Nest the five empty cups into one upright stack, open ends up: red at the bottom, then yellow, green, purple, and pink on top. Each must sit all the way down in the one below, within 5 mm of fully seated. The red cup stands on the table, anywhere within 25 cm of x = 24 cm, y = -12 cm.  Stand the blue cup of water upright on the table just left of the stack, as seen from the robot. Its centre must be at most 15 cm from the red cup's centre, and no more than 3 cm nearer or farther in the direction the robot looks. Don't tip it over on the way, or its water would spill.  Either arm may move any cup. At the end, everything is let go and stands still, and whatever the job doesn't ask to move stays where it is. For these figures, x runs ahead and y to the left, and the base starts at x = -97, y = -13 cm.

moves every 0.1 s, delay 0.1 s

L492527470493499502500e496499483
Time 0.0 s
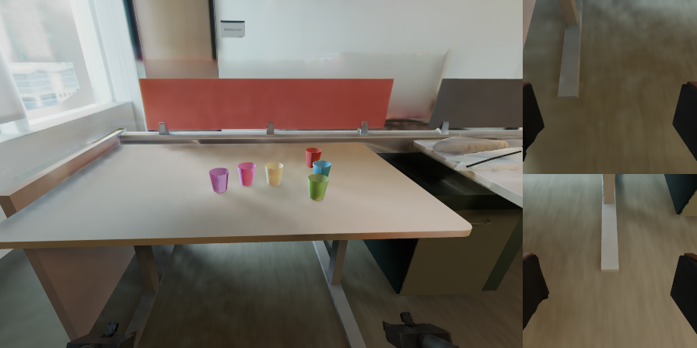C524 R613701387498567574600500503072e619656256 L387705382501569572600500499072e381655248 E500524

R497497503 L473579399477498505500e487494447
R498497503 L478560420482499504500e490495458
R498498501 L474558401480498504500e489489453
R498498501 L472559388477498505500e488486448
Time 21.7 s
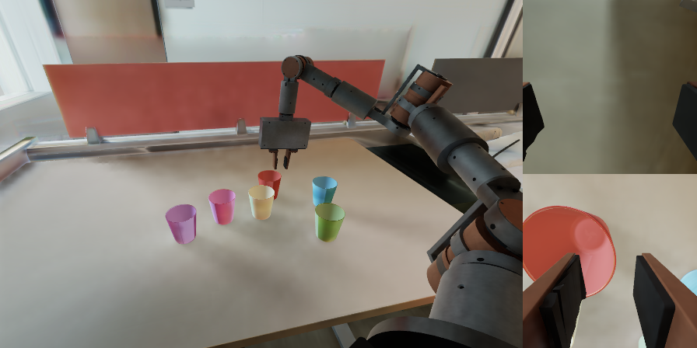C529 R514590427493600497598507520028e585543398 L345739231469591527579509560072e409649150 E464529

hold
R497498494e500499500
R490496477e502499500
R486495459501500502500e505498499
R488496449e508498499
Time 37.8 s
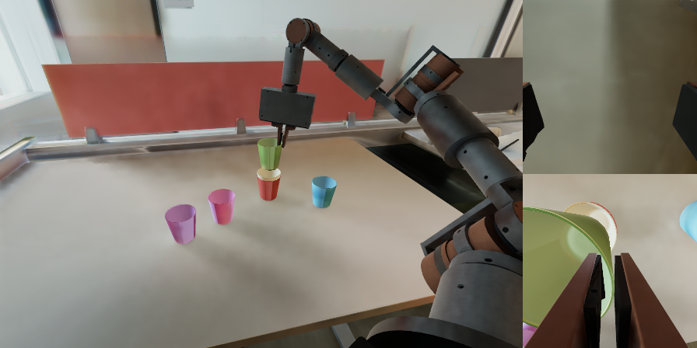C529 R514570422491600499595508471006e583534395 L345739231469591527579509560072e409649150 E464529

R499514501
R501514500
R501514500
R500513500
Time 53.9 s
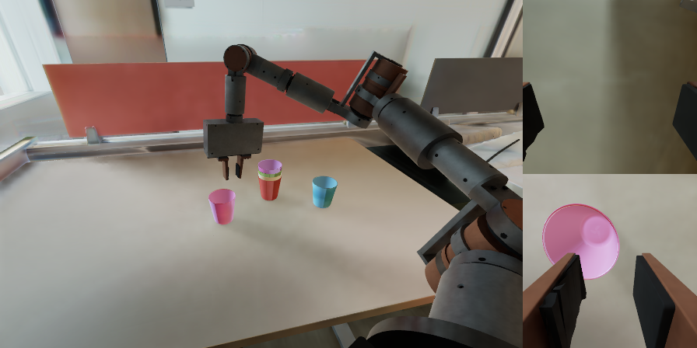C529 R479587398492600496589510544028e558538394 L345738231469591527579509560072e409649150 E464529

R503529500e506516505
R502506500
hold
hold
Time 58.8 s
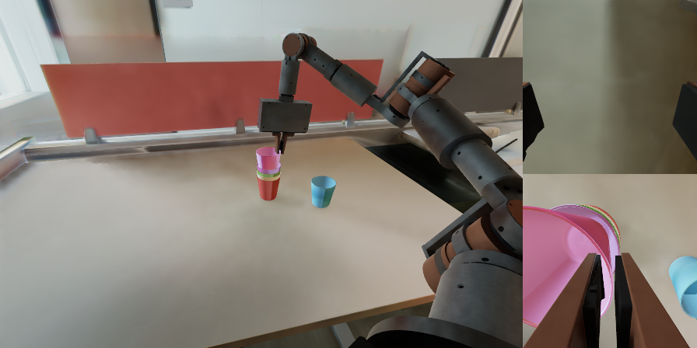C529 R513578426491600496597509521007e581537396 L345738231469591527579509560072e409649150 E464529

R500506500
R501505500
R501505500
R500504500
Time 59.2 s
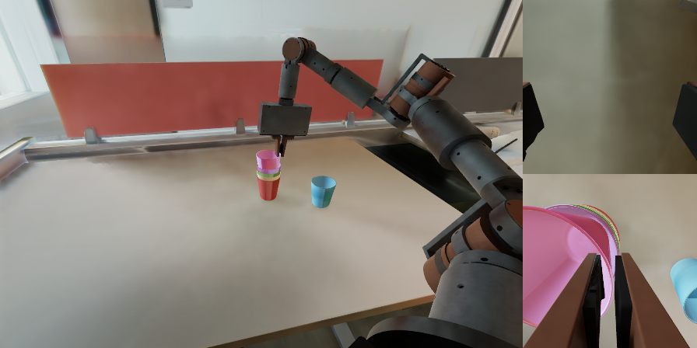C529 R513580426491600496597509521007e582538397 L345738231469591527579509560072e409649150 E464529

R500504500
R500504500
R500503500
R500502500
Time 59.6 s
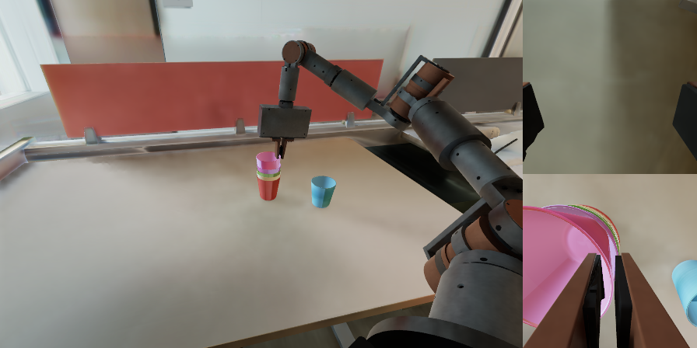C529 R513582426492600496597509521007e582539397 L345738231469591527579509560072e409649150 E464529

R500503500
R500503500
R501503500
R501503500
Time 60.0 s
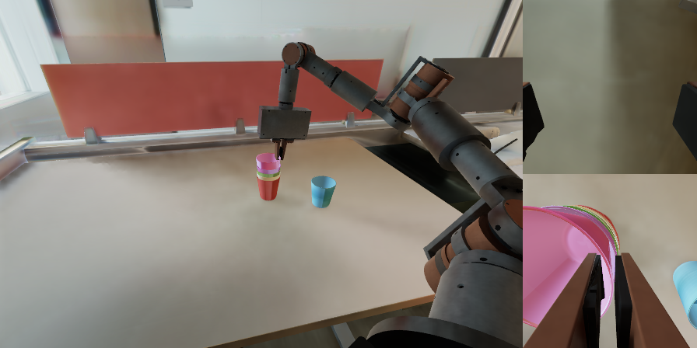C529 R513583426492600496597509521007e583539397 L345738231469591527579509560072e409649150 E464529

R500503500
R500502500
R500502500
R500503500
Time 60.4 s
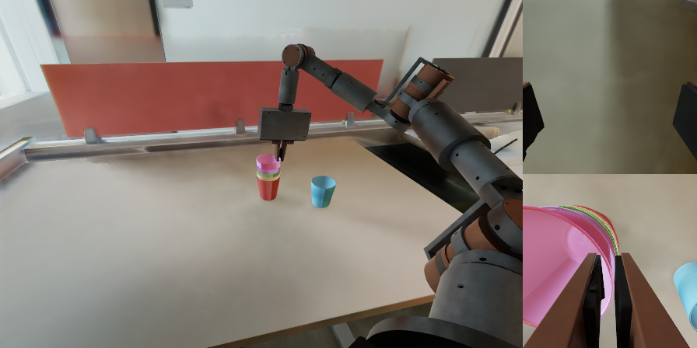C529 R513584426492600496597509521007e583540397 L345738231469591527579509560072e409649150 E464529

R500503500
hold
hold
hold
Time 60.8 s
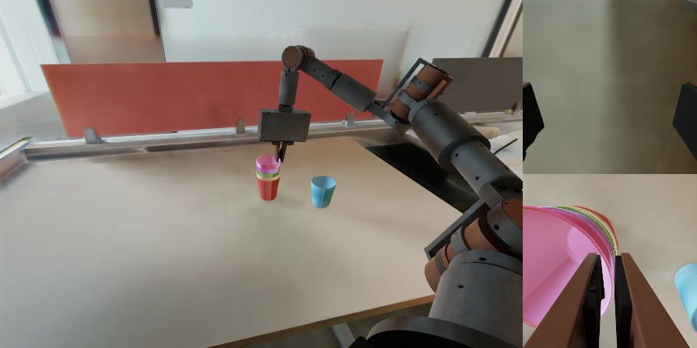C529 R513584426492600496597509521007e583540397 L345738231469591527579509560072e409649150 E464529

hold
R500500500500500500522
R500499500500500500522
R500494500500500500505
R500489500
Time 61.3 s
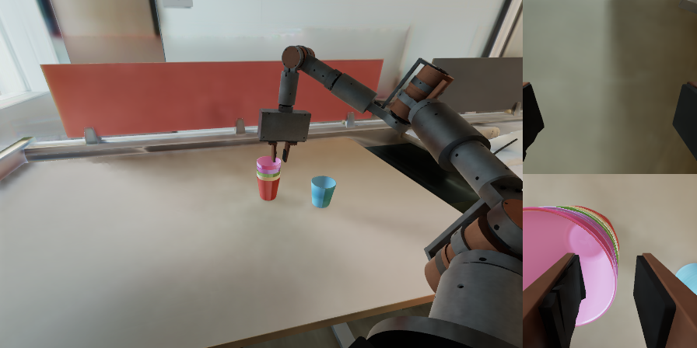C529 R513584426492600496597509521028e583539397 L345738231469591527579509560072e409649150 E464529

R500487500
R500488500
R500488500
R499487500
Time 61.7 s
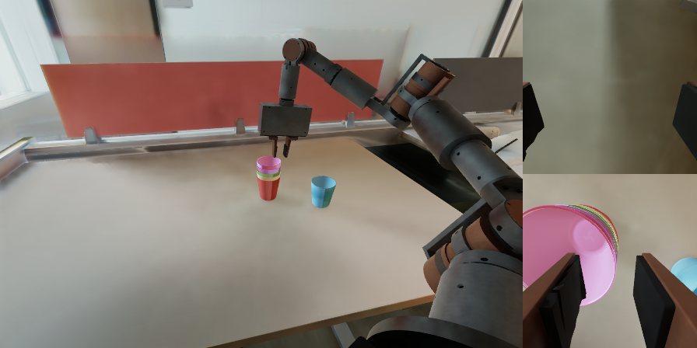C529 R513579426492600496598509520028e582538397 L345738231469591527579509560072e409649150 E464529

R499492500
hold
hold
hold
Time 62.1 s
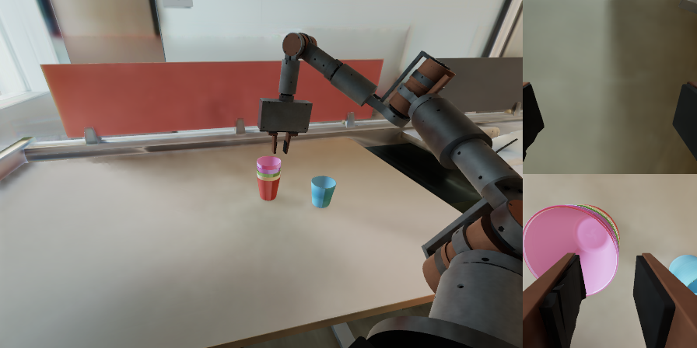C529 R513577426492600496598509520028e582537396 L345738231469591527579509560072e409649150 E464529

R506501497500500499500e504501500
R520503490500500496500e516503500
R535506482501500493500e528506499
R546508476503500492500e536509497
R549509475503500491500e538510496
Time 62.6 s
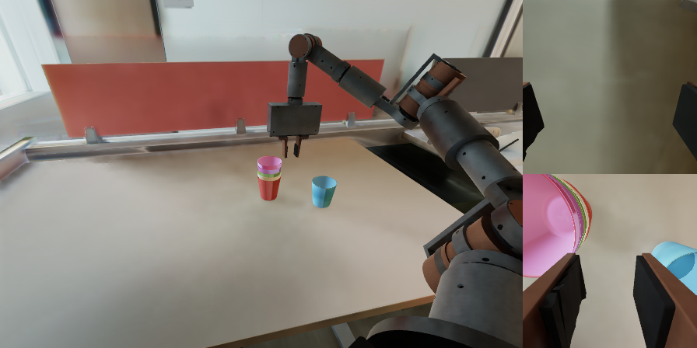C529 R527579419501600499598499521028e590538396 L345738231469591527579509560072e409649150 E464529

R543509479503500492500e531508495
R527506487502500496500e520506496
R510502495e508502498
hold
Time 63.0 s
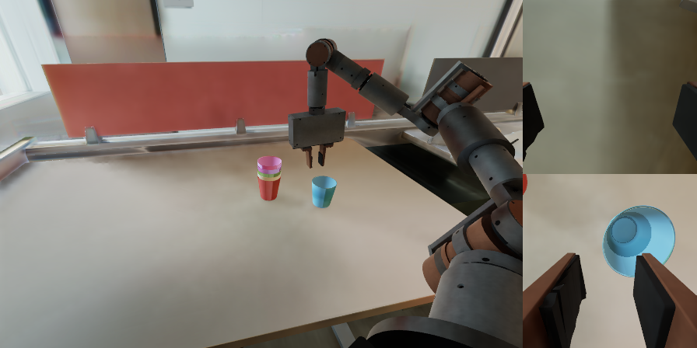C529 R539581413509600501597491521028e600541395 L345738231469591527579509560072e409649150 E464529

hold
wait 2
R499518502e503507501
R498552502e510521502
R501558500e512523501
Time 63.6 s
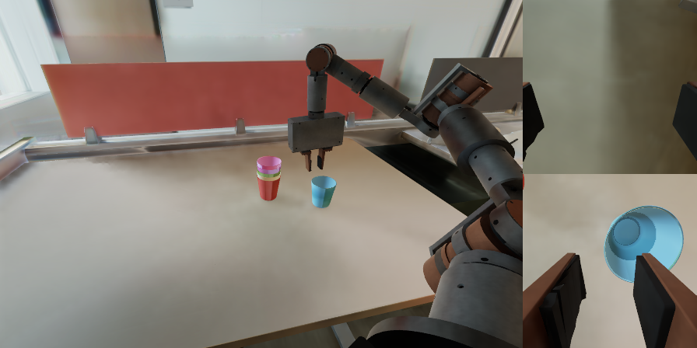C529 R538588413507600502597492521028e601543395 L345738231469591527579509560072e409649150 E464529

R504529498e506511500
R502506499
hold
hold
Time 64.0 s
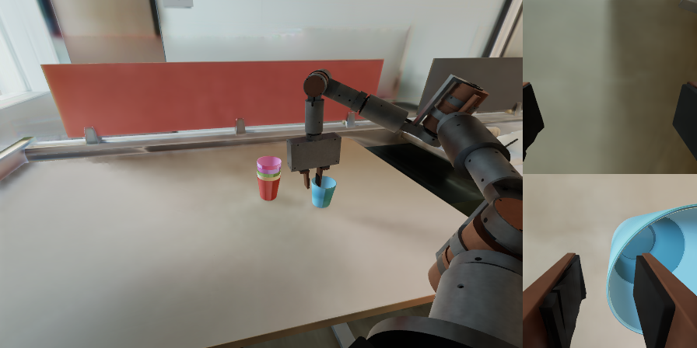C529 R539599413508600501597492521028e604548395 L345738231469591527579509560072e409649150 E464529

hold
R500499500500500500472
R500500500500500500472
R500500500500500500493
R500500500500500499493
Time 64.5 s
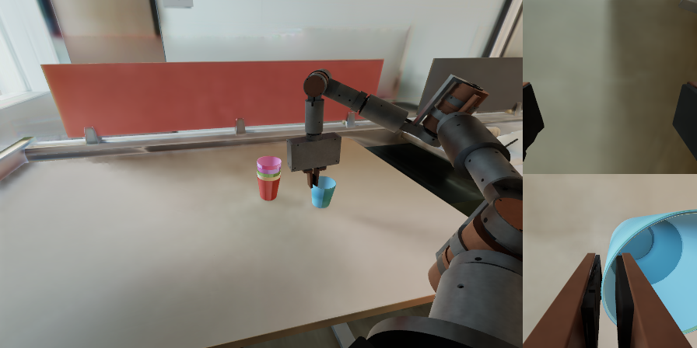C529 R539599413508600501597492521007e604548395 L345738231469591527579509560072e409649150 E464529

R500500500500500500493
R500494500
R500489500
R499488500
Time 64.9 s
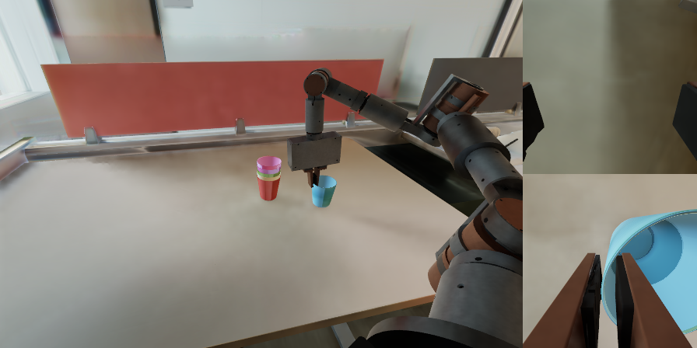C529 R539598413509600501597491521007e604548395 L345738231469591527579509560072e409649150 E464529

R499488500
R500488500
R500488500
R499493500
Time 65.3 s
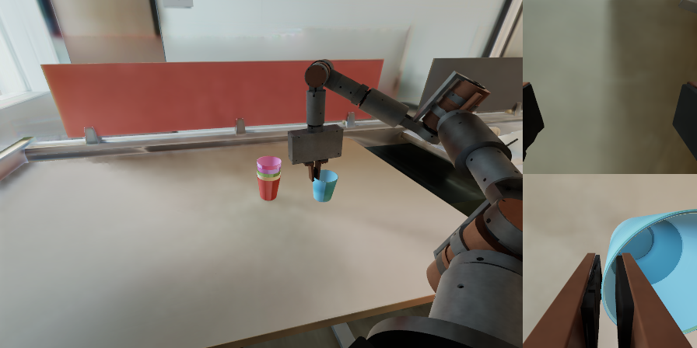C529 R539593413509600501598491520007e603546395 L345738231469591527579509560072e409649150 E464529

R499498500
hold
hold
R488497495500498500493e489497503
R457489479500491500493e464489507
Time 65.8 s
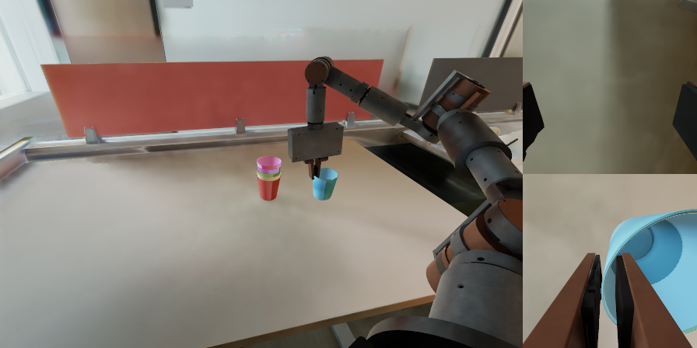C529 R538591413509600501597491521007e600545395 L345738231469591527579509560072e409649150 E464529

R427482458499484501493e438481508
R419480444499481500493e425478503
R431483443500483499493e431479497
R457489459500488499493e454486495
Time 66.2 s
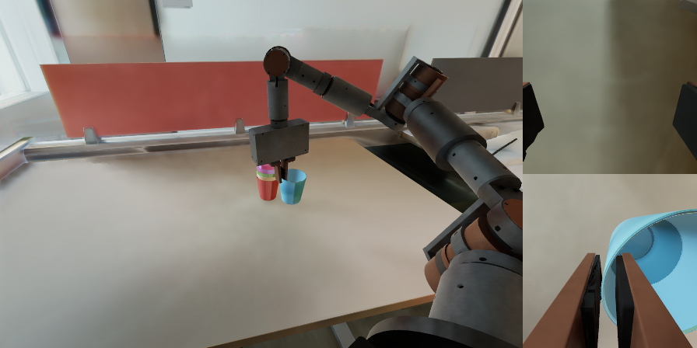C529 R506583390508600502589492545007e576538397 L345738231469591527579509560072e409649150 E464529

R484495483500495500493e482494497
R497499497
hold
hold
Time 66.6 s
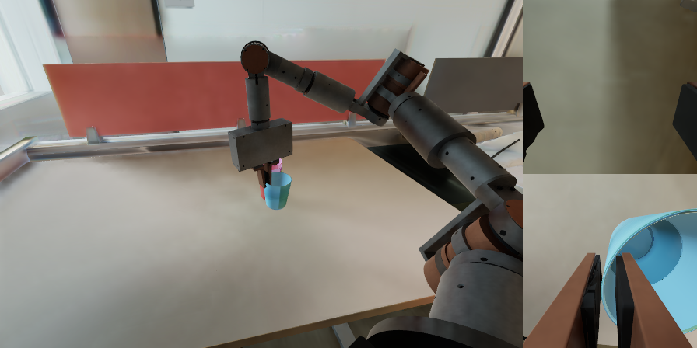C529 R502582386508600502587492549007e567536395 L345738231469591527579509560072e409649150 E464529

hold
R496501503e496500500
R485502510500498500493e489500499
R473503519499495501493e479501498
R466506526499494502493e473503497
R463511529500494501493e468504495
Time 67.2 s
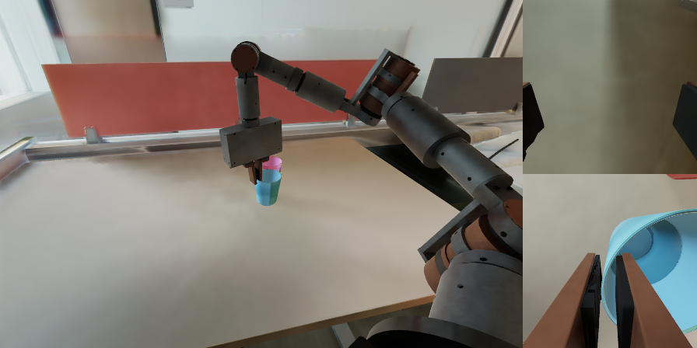C529 R492583394506600502584494554007e560536394 L345738231469591527579509560072e409649150 E464529

R464514531500493500493e465505493
R469515530500493499493e466506492
R476516525500494498493e470506492
R483514518500496498493e477505493
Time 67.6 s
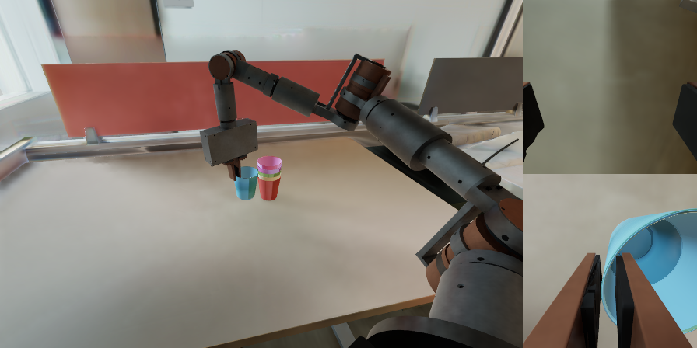C529 R478590407507600503577493563007e547538392 L345738231469591527579509560072e409649150 E464529

R491509511500498499493e487503496
R497503503e495501498
hold
hold
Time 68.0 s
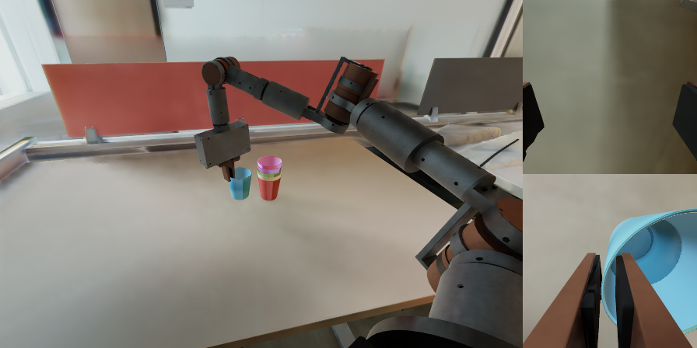C529 R476592410507600503576493564007e543539390 L345738231469591527579509560072e409649150 E464529

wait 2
R500503501500500500505
R500505501
R500506500
R500505500
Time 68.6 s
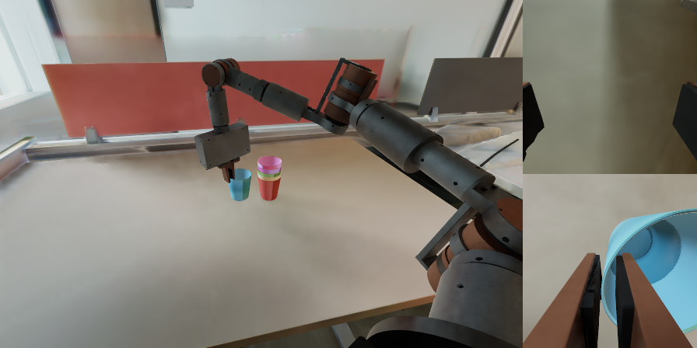C529 R476593410507600503576493565008e543540390 L345738231469591527579509560072e409649150 E464529

R500504500
R500504500
R500504500
R500504500
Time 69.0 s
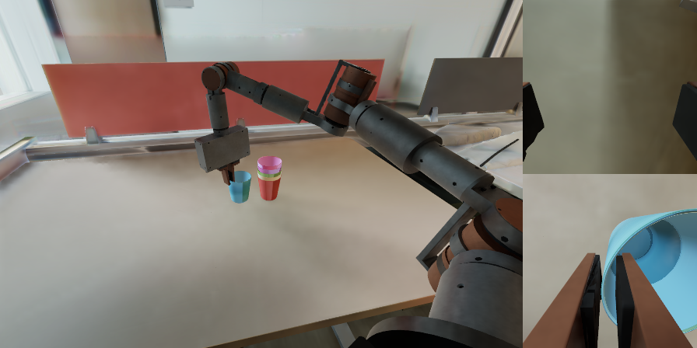C529 R476595410507600503576493565008e543541391 L345738231469591527579509560072e409649150 E464529

R500503500
R500503500
R500503500
hold
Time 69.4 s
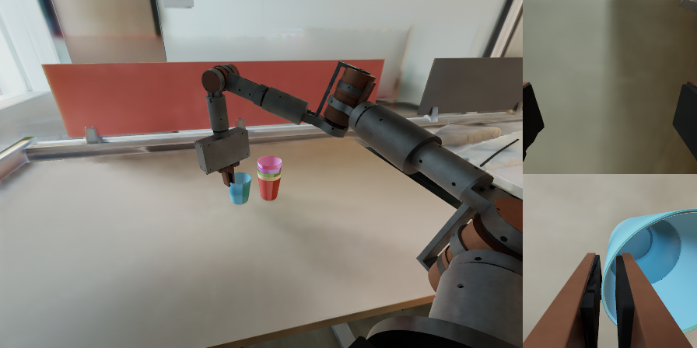C529 R476596410507600503576493565008e543541391 L345738231469591527579509560072e409649150 E464529

R500502500
R500502500
R501502500
R500503500
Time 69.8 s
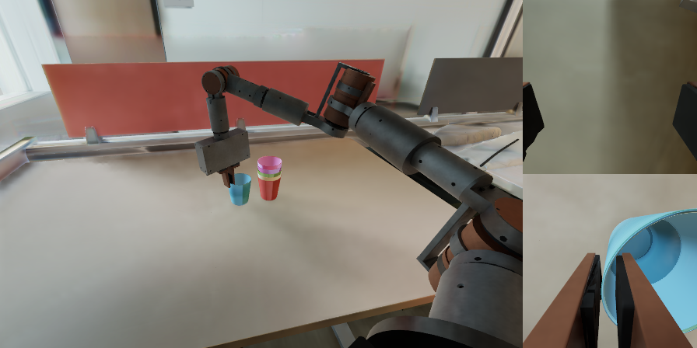C529 R476597410507600503576493565008e543542391 L345738231469591527579509560072e409649150 E464529

R500503500
R500502500
R500502500
hold
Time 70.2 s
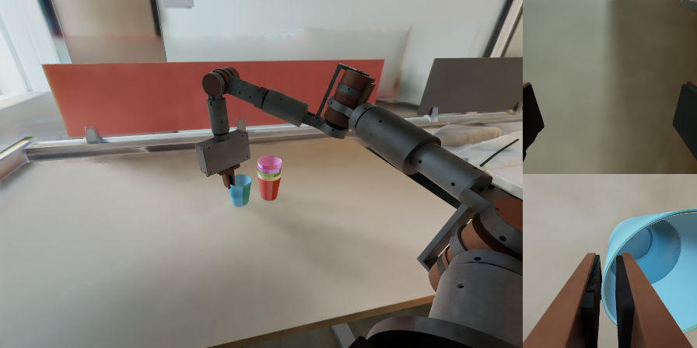C529 R476598410507600503576493565008e543542391 L345738231469591527579509560072e409649150 E464529

hold
hold
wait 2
R500500500500500500521
R500500500500500500521
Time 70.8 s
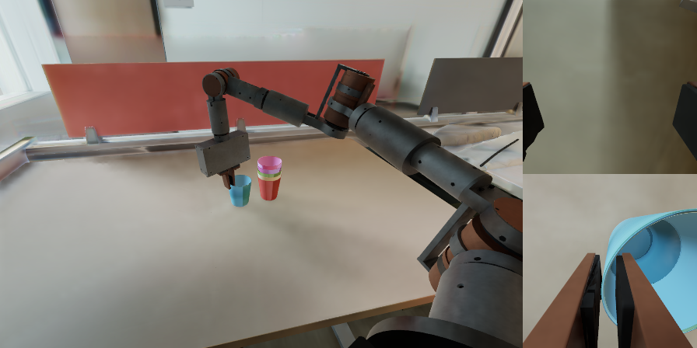C529 R476598410507600503576493565015e543543391 L345738231469591527579509560072e409649150 E464529

R500495500500500500505
R500489500
R500487500
R499488500
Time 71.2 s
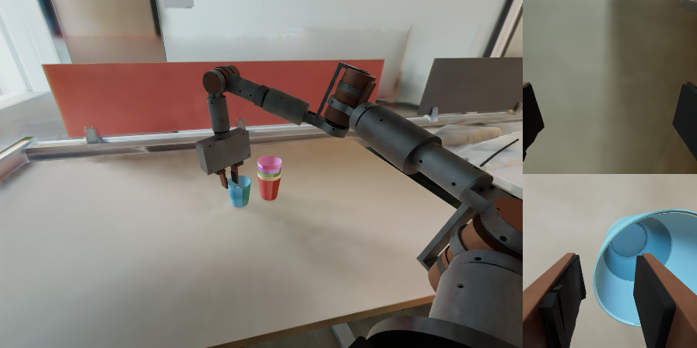C529 R476596410507600503576492564028e543541391 L345738231469591527579509560072e409649150 E464529

R499488500
R500488500
R500493500
R499498500
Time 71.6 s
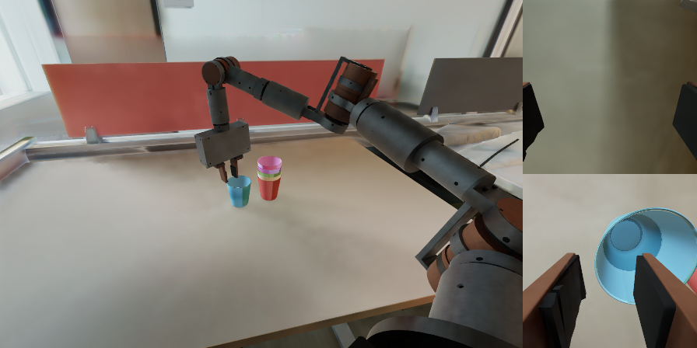C529 R476592410507600503576493564028e542539390 L345738231469591527579509560072e409649150 E464529

hold
hold
hold
R514486506e509493501
R548453520501499499500e533478505
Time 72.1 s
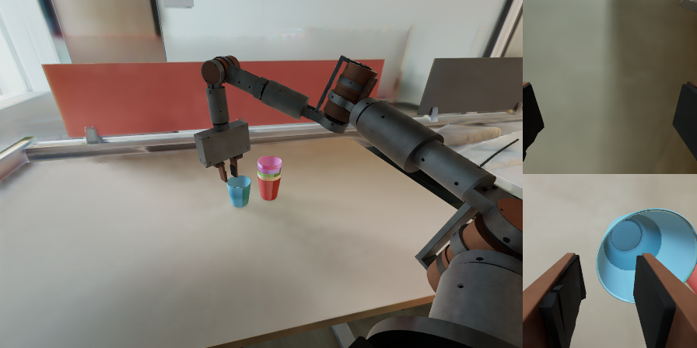C529 R478589411508600503576492565028e548536390 L345738231469591527579509560072e409649150 E464529

R584423528e559465505
R603414523e574464502
R599428511500502502500e570474498
R566456503e547486497
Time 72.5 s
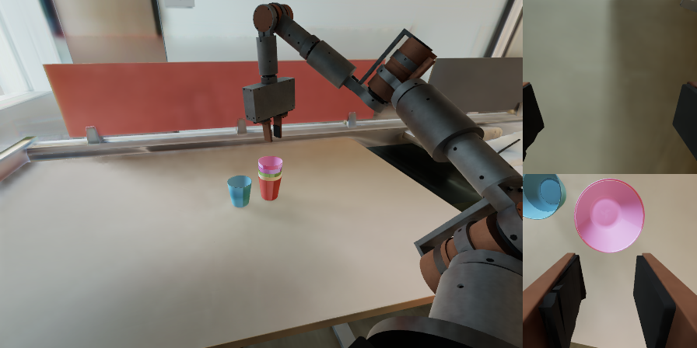C529 R519556420509600503576492565028e568526392 L345738232469591527579509560072e409649150 E464529

R525483501e518495498
R504497500
hold
hold
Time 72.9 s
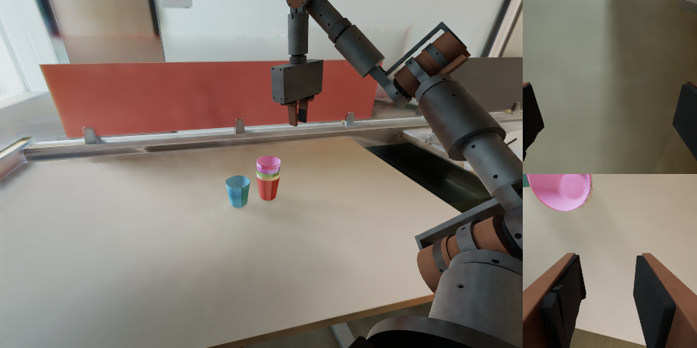C529 R525552420508600503576492564028e576523391 L345738231469591527579509560072e409649150 E464529

hold
hold
hold
hold
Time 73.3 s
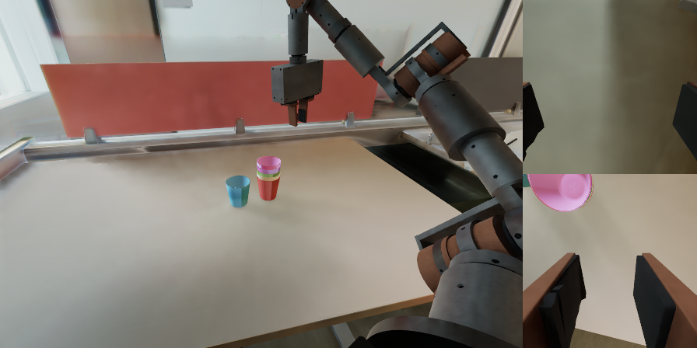C529 R525552420508600503576492564028e576523391 L345738231469591527579509560072e409649150 E464529

hold
hold
hold
hold
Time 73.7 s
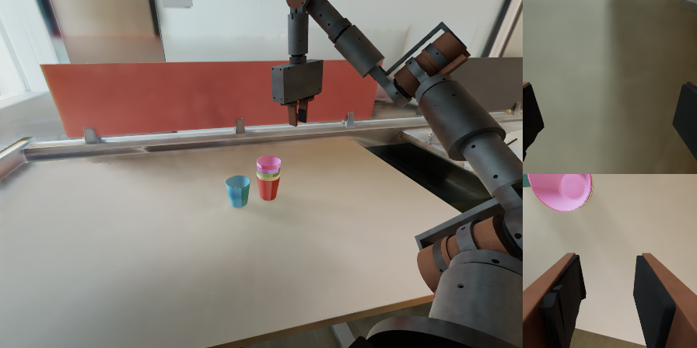C529 R525552420508600503576492564028e576523391 L345738231469591527579509560072e409649150 E464529

hold
hold
hold
hold
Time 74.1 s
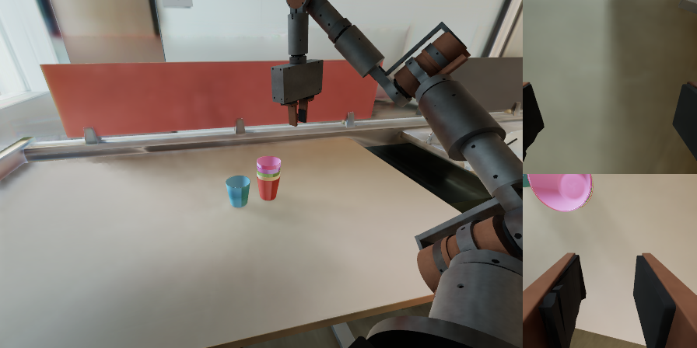C529 R525552420508600503576492564028e576523391 L345738231469591527579509560072e409649150 E464529

done
